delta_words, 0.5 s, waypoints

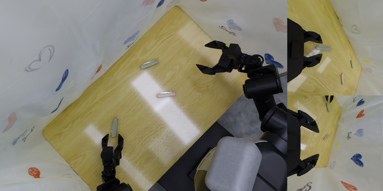R 250 1175 318, -73 59 34, 42 0 91, 92. L -151 1360 -48, 0 69 73, 100 0 0, 46. Camera 1412, 0 99 11, 100 0 0

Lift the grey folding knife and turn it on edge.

L left 12 down 8 away 11 tipnear 2 cw 6
